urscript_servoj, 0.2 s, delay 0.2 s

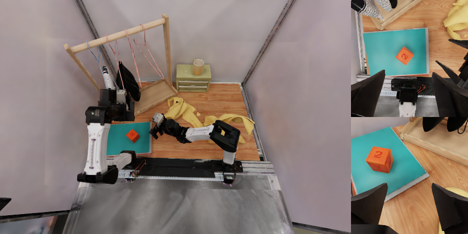R joints 67 106 56 35 3 1, 214 172 138, 43 87 -26, 90 -44 1, 87. L joints -1 58 85 -80 0 0, 190 304 300, 60 1 -80, 0 -100 0, 87. Camera -195 11 954, 51 2 -86, 3 -100 -1
servoj([1.1776, 1.8519, 0.9780, 0.6140, 0.0578, 0.0141]) # right
rq_move(3) # right
servoj([-0.0088, 1.0068, 1.4809, -1.4008, -0.0052, -0.0072]) # left
rq_move(1) # left

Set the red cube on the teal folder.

servoj([1.1511, 1.7745, 0.9317, 0.5835, 0.0509, 0.0124]) # right
rq_move(0) # right
rq_move(0) # left
